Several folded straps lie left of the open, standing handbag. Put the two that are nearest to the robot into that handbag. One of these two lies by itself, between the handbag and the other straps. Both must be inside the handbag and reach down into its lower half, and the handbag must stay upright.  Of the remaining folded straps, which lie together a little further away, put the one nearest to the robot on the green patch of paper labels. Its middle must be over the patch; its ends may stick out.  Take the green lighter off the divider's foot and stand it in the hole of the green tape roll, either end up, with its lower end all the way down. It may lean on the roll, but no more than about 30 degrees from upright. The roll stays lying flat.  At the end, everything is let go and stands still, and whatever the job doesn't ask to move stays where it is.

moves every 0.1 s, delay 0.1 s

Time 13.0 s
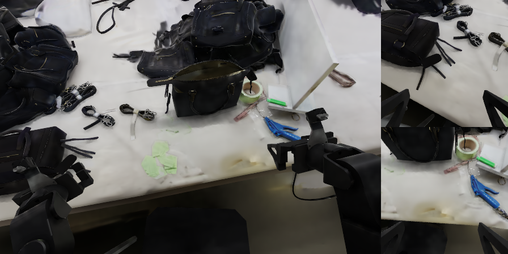C560 R562606307484575565597501524099e588598203 L408618287458565563583501555099e442592181

B521500495
B521500495
B520500496
B520500496
B520501496
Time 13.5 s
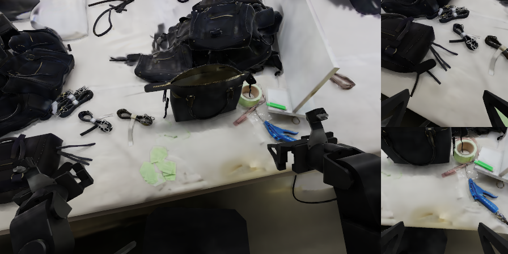C560 R563608301484575565597501524099e589599197 L408619281458565563583501555099e442594175

B521501496
B521501496
B521501496
B521500496
B521500496
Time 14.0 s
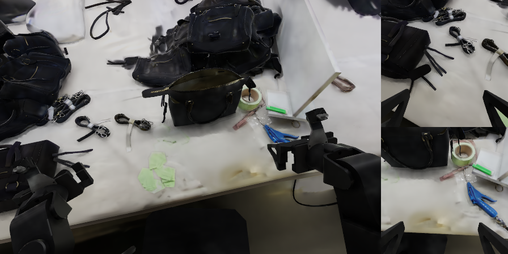C560 R562608299484575565597501523099e586600195 L407620282458565564584501554099e440594175

B521500496
B521500496
B520501496
B520501496
B520501496
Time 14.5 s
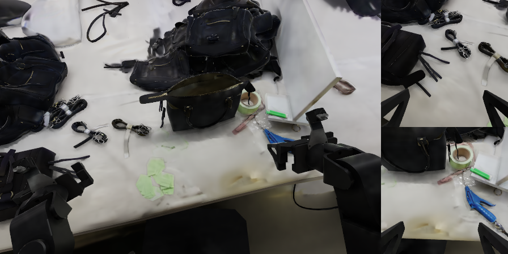C560 R565609303484575565597501524099e591601200 L411621284458565563584501555099e444595178

B521501496
B521500495
B521500495
B521500496
B521500496
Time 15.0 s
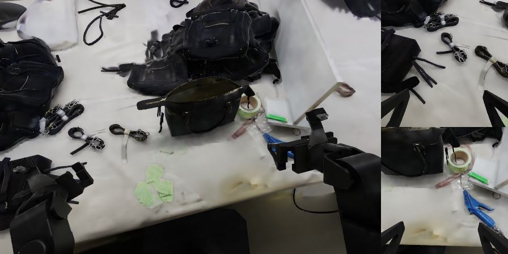C561 R565610298485575565597501522099e589601194 L410621281459565564584501554099e443596174

B520501496
B520501496
B520501496
B521501496
B521500496
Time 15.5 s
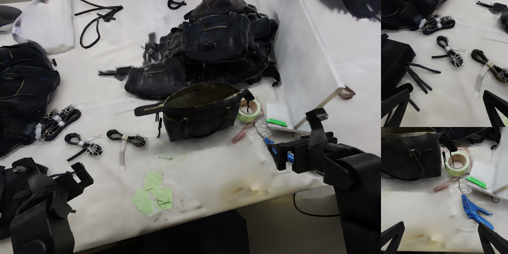C560 R563609299484575565597501524099e589601195 L409621279458565563584501555099e443595173

B521500496
B521500496
B521501496
B521501496
B521501496
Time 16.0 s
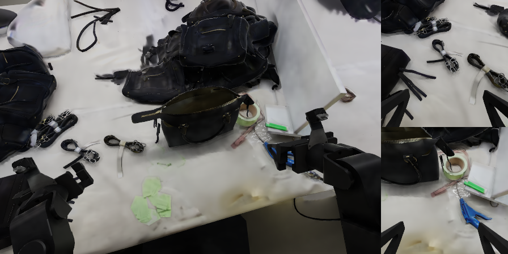C560 R566604303483575565597501524099e593595200 L412615283457565563583501556099e446590177

B521501495
B520500495
B520500496
B520500496
B521501496
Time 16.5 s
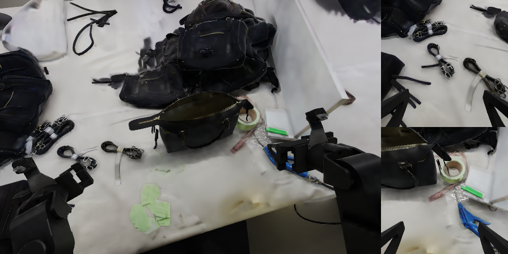C560 R568606295485575565597501522099e592597191 L413617278459565564584501554099e445592171

B521501496
B521501496
B521501496
B521501496
B521500496
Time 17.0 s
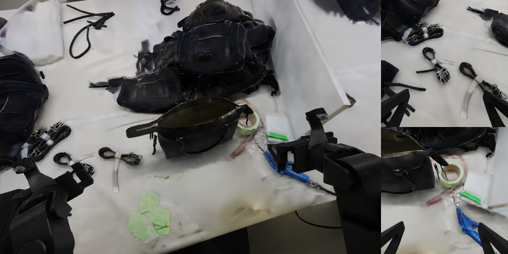C561 R568608301484575565597501524099e594599198 L413619282458565563583501555099e447593175

B521500496
B515500497
B510500498
B506500499
hold
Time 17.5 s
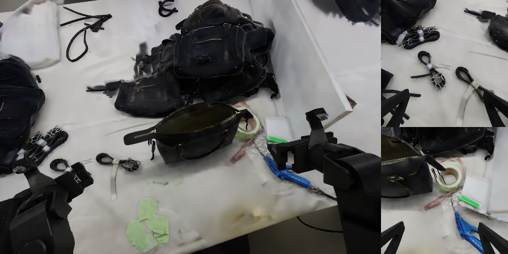C561 R564609298483575565597501524099e590601195 L409621278457565563583501555099e444595172

hold
hold
hold
R502503504495497497460
R504507507490495493460
R507510519485490489468
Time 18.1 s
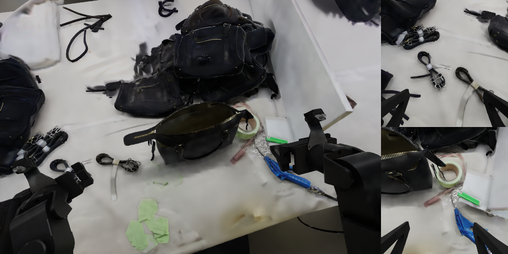C561 R565611297485579560597499526075e593600199 L410621278457565563583501555099e444595172

R508516522480488486489e540489566
R511518526478487484500e564466580
R513521523476485483500
R517522522475485481500
R520523522475486479500e543412604
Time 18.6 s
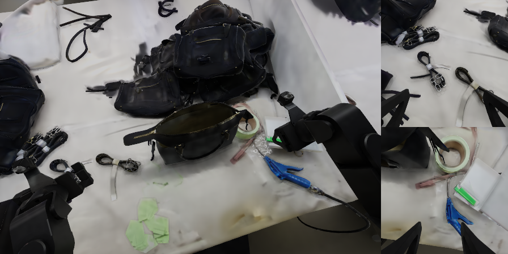C561 R567618307493597524587494549053e616586233 L409621278457565563583501555099e444595172

R519523522475486479500e514420598
R520524522474486479500
R525523524474487478500
R525520527477489478500e459445578
R513518521482491484500e456465560
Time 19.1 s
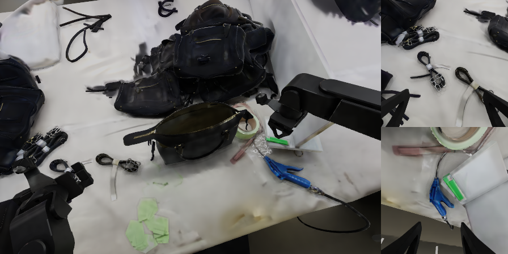C561 R574626314519597486571497570053e623553273 L409621278457565563583501555099e444595172

R510513519488493487500
R508507510494498493500
R505504504498500496500e490495509
R501501501e496495505
R499499503
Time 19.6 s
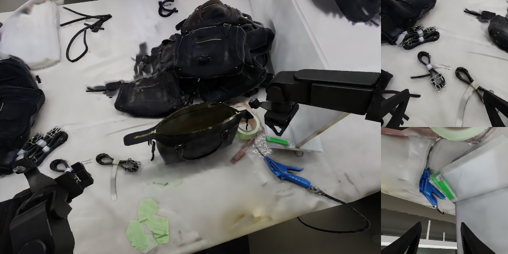C561 R578631319537588469563501578053e610544291 L409621278457565563583501555099e444595172

R497499504
R497500503
R497500502
hold
hold
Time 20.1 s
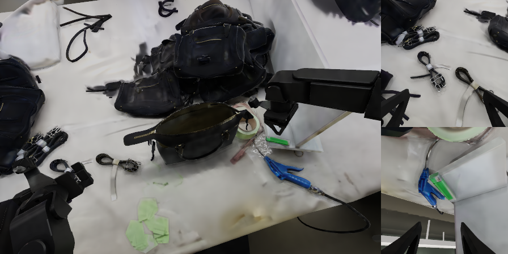C561 R578631320537588470563500578053e609543292 L409621278457565563583501555099e444595172

hold
R499507500
R498516499
R498529497
R499539494498499499500e478512511
R501541491498498498500e476511511
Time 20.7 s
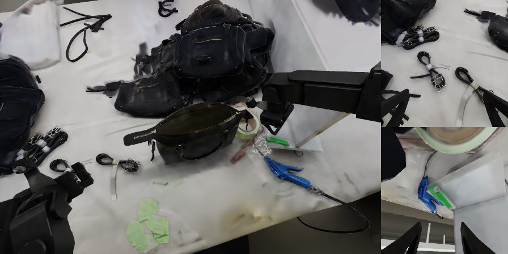C561 R576637322535589471563500578053e606545293 L409621278457565563583501555099e444595172

R504533494498499497500
R503521500
R504517497
R502511494e494502502
R502506495e496499503
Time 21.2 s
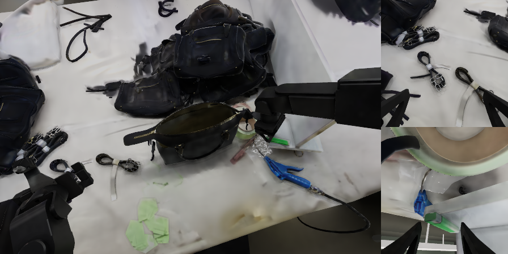C561 R576648321537588471562500578053e598549296 L409621278457565563583501555099e444595172

R501502497
R500498502
R500499502
hold
hold
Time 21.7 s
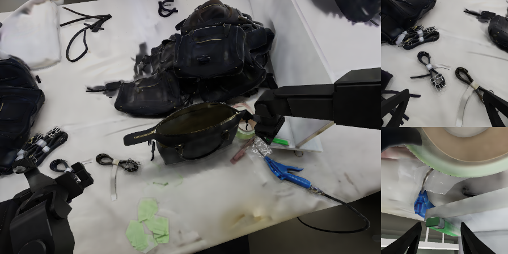C561 R576650320537588469562501578053e597550297 L409621278457565563583501555099e444595172

R500500500500499500460
R500500500500499500460
R500500500500500500462
R500500500500500500481
R500500500500500500482
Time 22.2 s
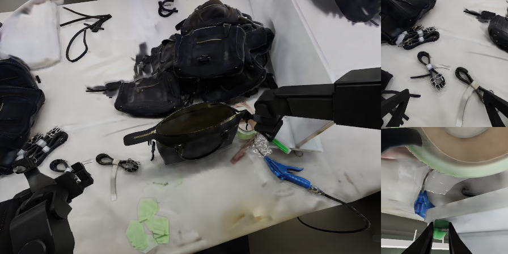C561 R576650320537588470562501578020e597549297 L409621278457565563583501555099e444595172

R500500500500500500482
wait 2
R499493500501500501490
R498487501
R495479506506503505490
R495475511512506509490
R493474514518509515490e534477487
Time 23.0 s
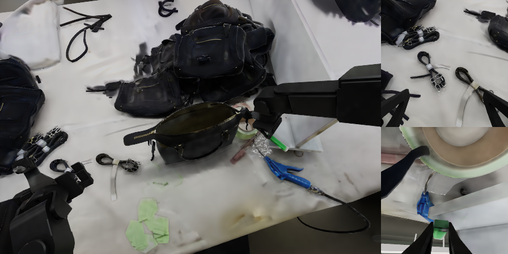C561 R573646322533591474564498577020e600547297 L409621278457565563583501555099e444595172

R488476516522510518490e535483482
R485478515522510519490
R483481515522511520490
R486489513521511519490
R487495510521510519490
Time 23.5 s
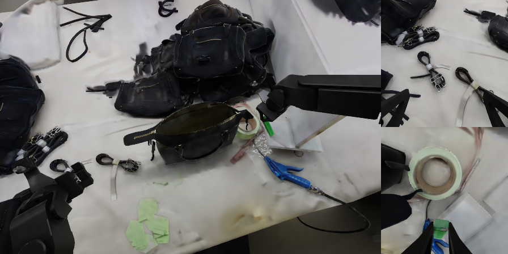C561 R566636335501599513580492559020e613542289 L409621278457565563583501555099e444595172

R490499511522511518490
R492501513522512518490
R493504513521511518490
R495507513520511517490
R500508510515510513490e502530479
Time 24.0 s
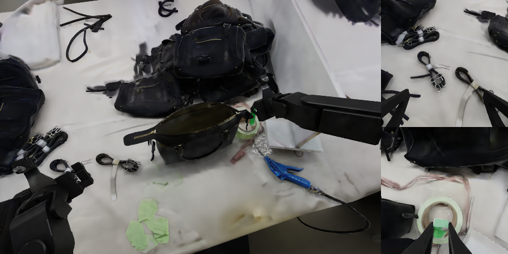C561 R558634346476579556591499541020e618552279 L409621278457565563583501555099e444595172

R503509508510509510490e500526483
R500504505506505506490
R499502501
hold
R501498501
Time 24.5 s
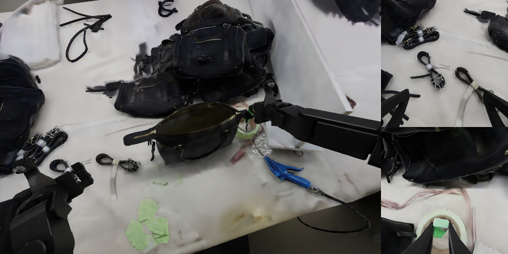C561 R558637348473568568594505532020e618561274 L409621278457565563583501555099e444595172

hold
hold
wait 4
R500508501
R500515502500500498490
R499527504500500497490
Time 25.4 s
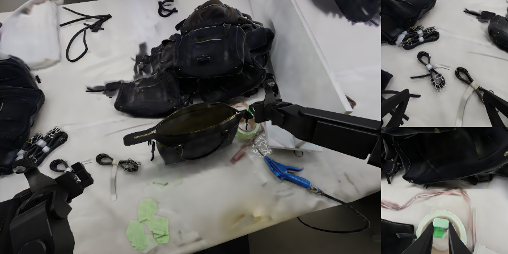C561 R558637349473568568594505532019e618561274 L409621278457565563583501555099e444595172

R496534505501499496490
R498536504500499496490
R501534501499499497490
R504523502
R505517501
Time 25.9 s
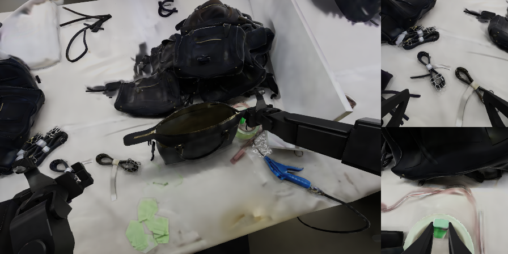C561 R557649352474567569594502533019e611567277 L409621278457565563583501555099e444595172

R501510499
R499507498
R499505497
R500505497
R499505497
R499505497
R499505497
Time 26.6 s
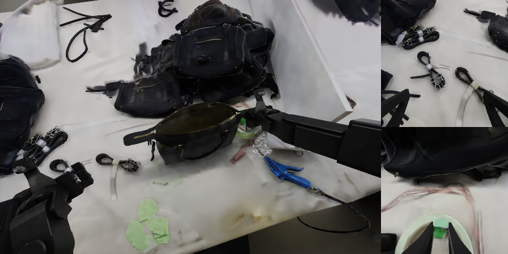C561 R557651353475567570594501533019e609569278 L409621278457565563583501555099e444595172

R500505497
R501504497
R502504497
R502504497
R502504497
R502503497
R502503497
R502503497
R502503497499500499526
R502504497499500499526
R501503497499500499522
R499495504501501501505
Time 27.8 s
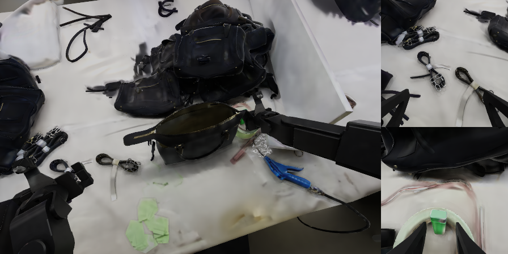C561 R558655351476569568594500534041e609569278 L409621278457565563583501555099e444595172

R497491507
R497492505
R498494504
R498495503
R498496503
R501490495
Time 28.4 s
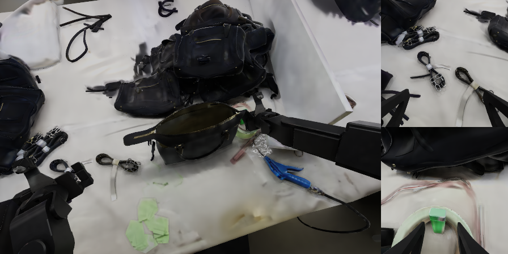C561 R558655351476569568594500533043e609569277 L409621278457565563583501555099e444595172

R504484488
R508473474
R517467464
R514459450500501500500
R506457439500501501500
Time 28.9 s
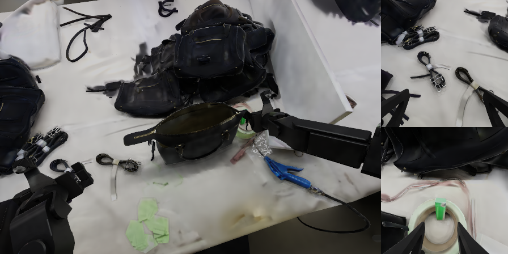C561 R561643343478568570595499530043e618564271 L409621278457565563583501555099e444595172

R500456430499500502500e536485459
R500455430499500502500e532485459
R502453432499502503500
R503451435500501502500
R501459446500500502500
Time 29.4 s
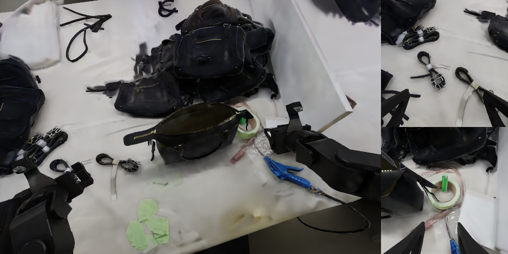C561 R564620314483567572597498525043e633556255 L409621278457565563583501555099e444595172

R500471454
R500488472
R501498485
R504504494
R505505495
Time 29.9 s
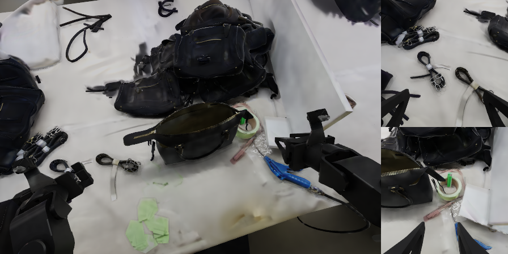C561 R563609302480566572597501525043e637551249 L409621278457565563583501555099e444595172

R506505495
R505505495
R505504496
R503502498
R502501499
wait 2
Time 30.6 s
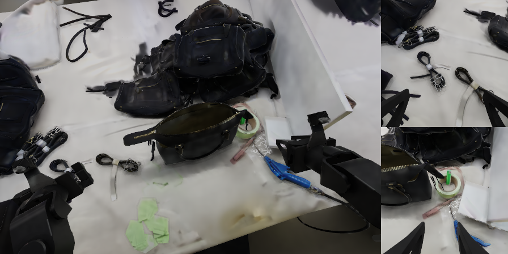C561 R564610300481567572597500525043e638550249 L409621278457565563583501555099e444596172

hold
hold
L495510503501494500472
L490520506501488501472
L485540511501480500485
L482555513501474500500e525526546
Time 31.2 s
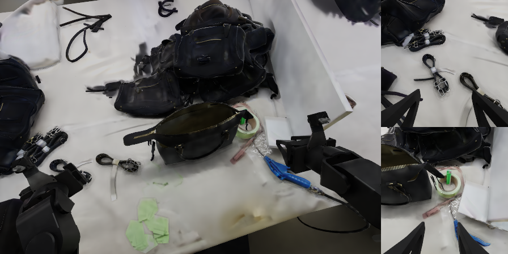C561 R564610300481567572597500525043e638550249 L405623280448561560576502565070e447599177

L480563513501472499500e519525554
L482564516499475500500
L489555512499479498500
L494547508499484497500
L498528500498491498500e497504518
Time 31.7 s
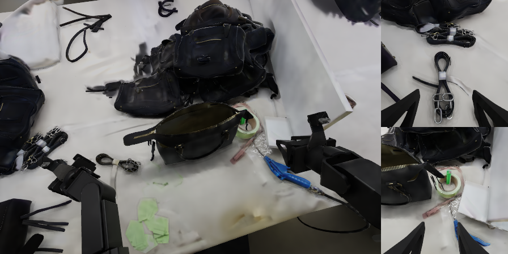C561 R564610300481567572597500525043e638550249 L394644287424555536542499591071e456609200

L502518496497497497500e493501504
L502505502
L500503498
L501504497
L501504497
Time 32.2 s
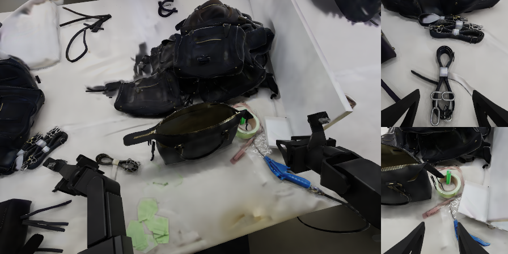C561 R564610300481567572597500525043e638550249 L394649287424557531537499593071e456610205

L501504497
L501503498
hold
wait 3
L497511501
L495521502
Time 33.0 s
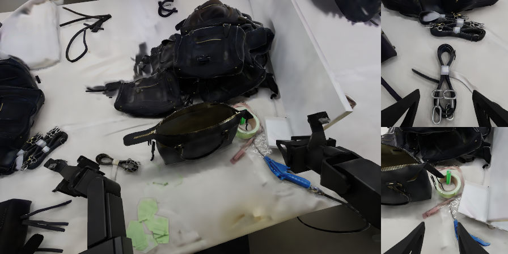C561 R564610300481567572597500525043e638550249 L394651287424557531538500593071e455610204

L493534501
L490538502e486502513
L492530504e485502513
L495520503
L501509505
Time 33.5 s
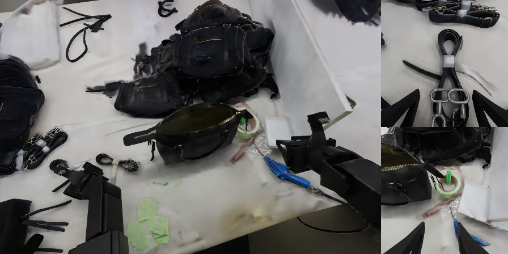C561 R564610300481567572597500525043e638550249 L391665286424557530538502593071e451610207

L503503506
L502498506
L501498507
L502498507
L502498507
L502498504
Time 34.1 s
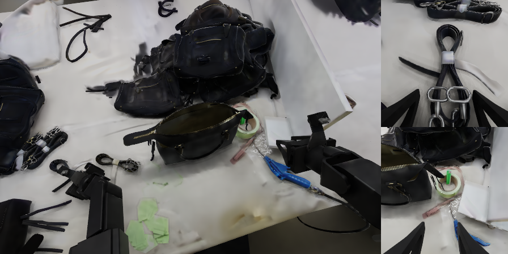C561 R564610300481567572597500525043e638550249 L391667287424557530538502593071e451611208

hold
hold
hold
L501499500500500499460
L501499500500500499460
L500499500500500500460
